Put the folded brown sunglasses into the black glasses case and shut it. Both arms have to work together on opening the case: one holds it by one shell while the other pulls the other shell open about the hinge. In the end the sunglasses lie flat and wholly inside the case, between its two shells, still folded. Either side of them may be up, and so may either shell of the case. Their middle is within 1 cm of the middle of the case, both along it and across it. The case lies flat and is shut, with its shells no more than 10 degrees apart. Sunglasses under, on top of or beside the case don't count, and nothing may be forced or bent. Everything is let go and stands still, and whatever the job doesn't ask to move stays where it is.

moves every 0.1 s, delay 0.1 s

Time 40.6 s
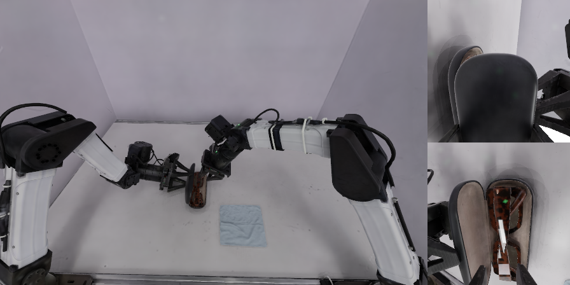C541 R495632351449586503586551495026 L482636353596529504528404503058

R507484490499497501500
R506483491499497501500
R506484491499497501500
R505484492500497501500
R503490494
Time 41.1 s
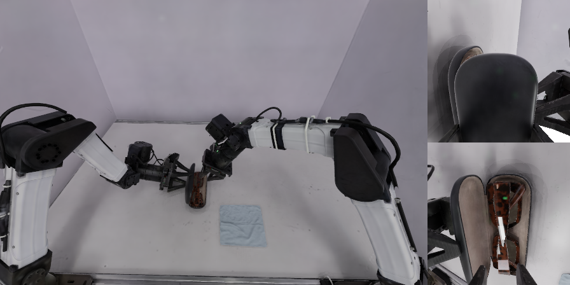C541 R496628349449586502586551496026 L482636353596529504528404503058

R502497496
R501504498
R501507499
R500506500
R500505501
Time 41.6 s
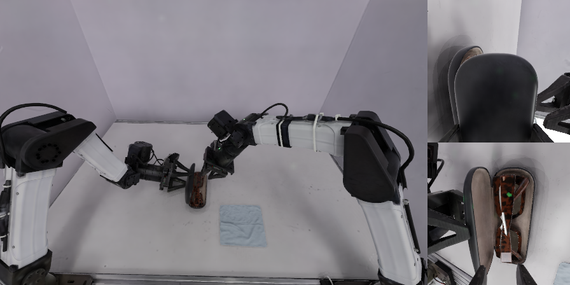C541 R496626348448586501586552498026 L482636353596529504528404503058

R500505501
R500505501
R500505501
R500505501
R500505501
R513504500 L501500500500500504500
R526503500 L502500500500500508500
R539499500 L503500501500500513500
R542483503502500503500 L504501503500500516500
R532468506506499507500 L504502504501500516500
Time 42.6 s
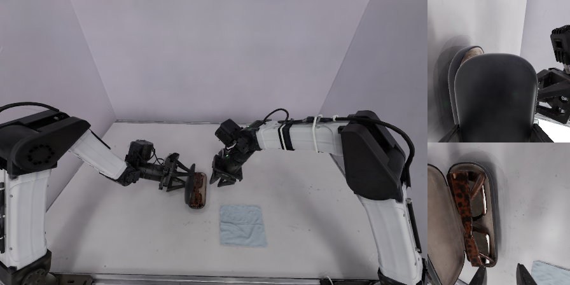C541 R509635346455589496589545492026 L483635353593536503535407504058

R529465506507498508500 L502505503500499519500
R531472503506498507500 L501507502500499521500
R530480501505498505500 L500508502499499521500
R530483500504498504500 L499510501499499525500
R526482502504497504500 L498511500498499527500
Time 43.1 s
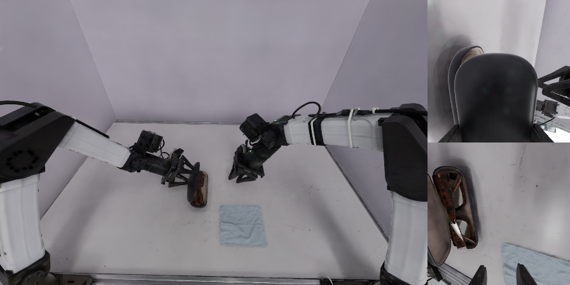C541 R522629347452588498587548492026 L486634354586551502550414503058

R517482501504497504500 L496511500499498524500
R512484500504497504500 L495512499499498526500
R510486497503497503500 L494514498498498528500
R507487497502498503500 L495513498497499532500
R502486498502498503500 L495514498497499534500
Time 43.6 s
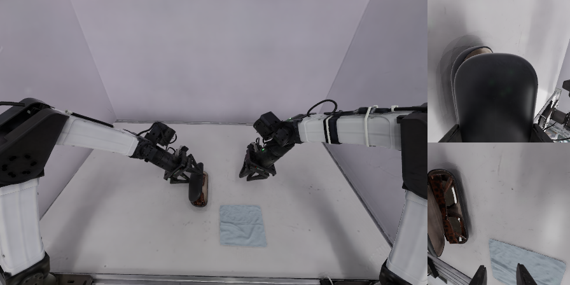C541 R530628348451587499587549494026 L488634354571570503570429503058

R500486498502499503500 L493520498497499535500
R499487498502499502500 L488528495495499537500
R499487498502499502500 L485531494494498538500
R498487498502499502500 L484528494495498538500
R498488498502499502500 L483527494495498538500
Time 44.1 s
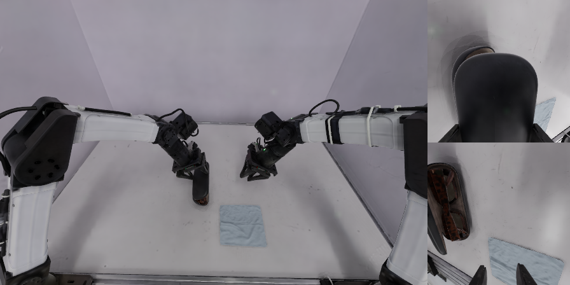C541 R530627348450586499586550495026 L492634356545589503589455502058

R499492498 L480528492495498539500
R499497499 L478529492495497537500
L475529491494497534500
R500503499 L475528491494497528500
R500503500 L476526491494498524500
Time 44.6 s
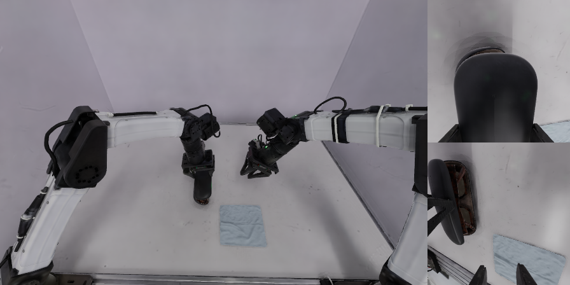C541 R530624348448586501585552497026 L494636356515599503599484502058

R500502501 L478523491495498518500
R500502501 L482520491496499514500
R500502500 L484517491496499511500
R500502500 L486516492496499510500
R500502500 L486516492496499510500
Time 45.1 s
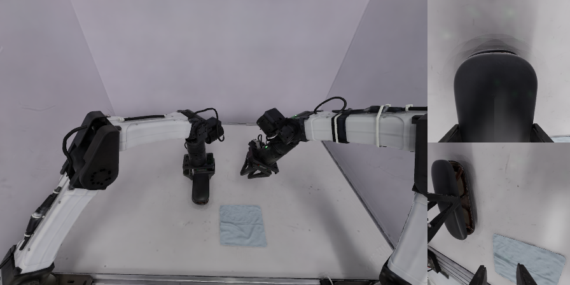C541 R530624348448586501585552497026 L492638356506600502600494503058

R500502501 L486516492496499510500
R500502501 L486516492496499510500
L486516492496499509500
R500502500 L487514493496499508500
R500502500 L490508494497499506500
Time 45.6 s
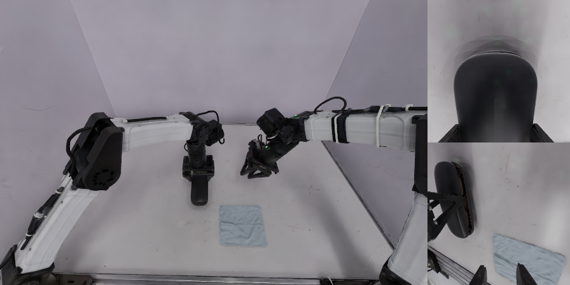C541 R530624348448586501585552497026 L490642355501600500600499504058

L494502497499500504500
L496500498
L497500500
L498500500
hold
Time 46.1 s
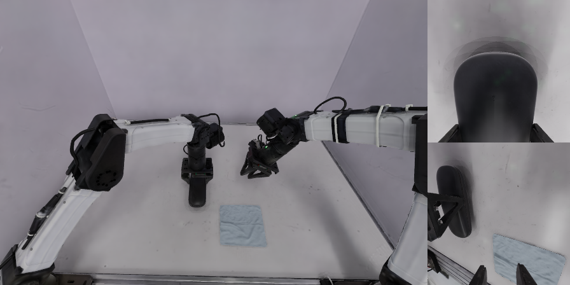C541 R530624348448586501585552497026 L489642354498600499600502504058

hold
L499500500500500500528
L500500499500500500528
L501499500500500500521
L503498501
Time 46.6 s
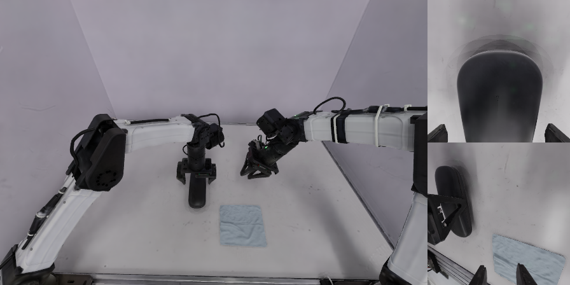C541 R530624348448586500586552496026 L488642353497600498600504504085

L503492502
L504486503
L505474504
L505464504502500497500
L504461502
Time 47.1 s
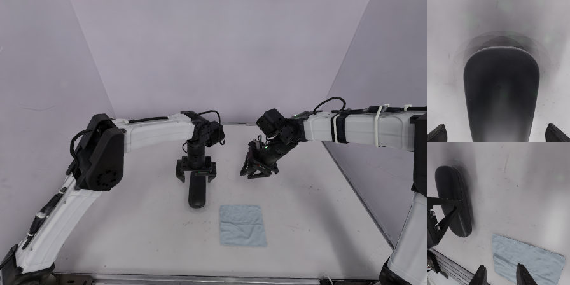C541 R530624348448586500586552496026 L489637354497600499600503504085

L502462500
L500471498
L499480498
L498491497
L500495499
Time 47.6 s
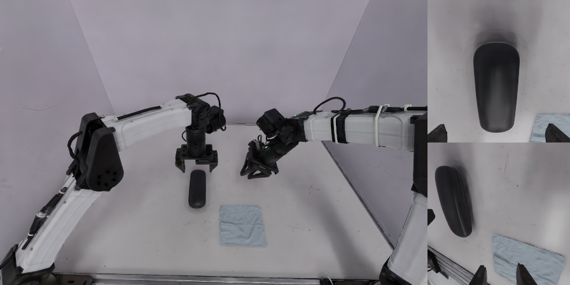C541 R530624348448586500586552496026 L489626354498600500600502504085

L502497501
L504497502
L504498502
L504498502
L505498503
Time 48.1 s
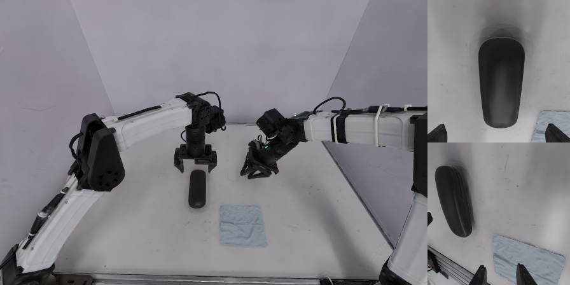C541 R530624348448586500586552496026 L488626353496600498600504504085

L505498503
L504498503
L504499502
L503500501
L502500501
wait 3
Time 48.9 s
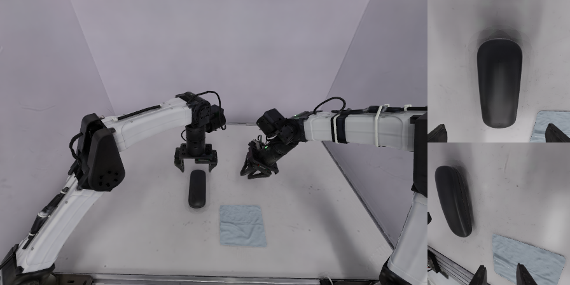C541 R530624348448586500586552496026 L489625354497600499600503504085

hold
hold
hold
hold
hold
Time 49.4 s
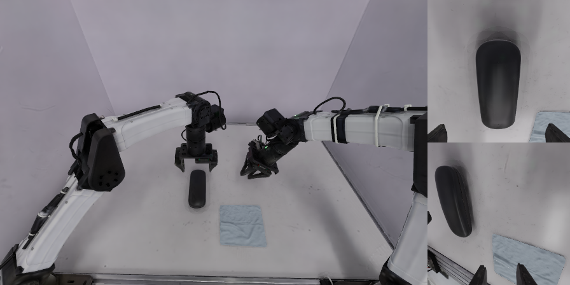C541 R530624348448586500586552496026 L489625354498600499600502504085

hold
hold
hold
hold
hold
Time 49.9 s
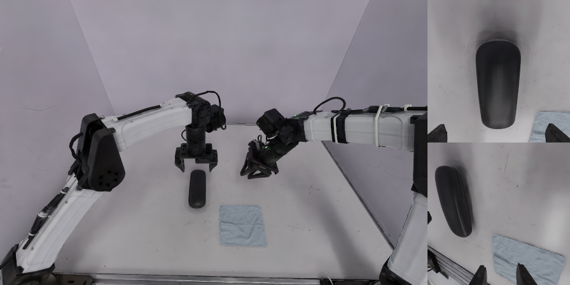C541 R530624348448586500586552496026 L489625354498600499600502504085

hold
hold
hold
hold
hold
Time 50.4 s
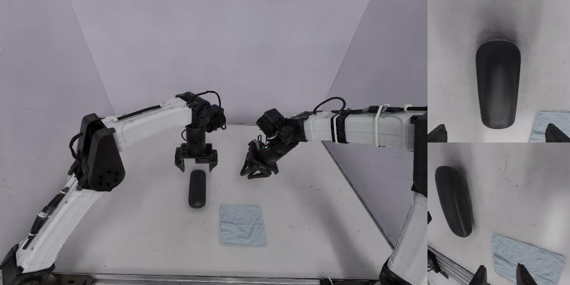C541 R530624348448586500586552496026 L489625354498600499600502504085

done
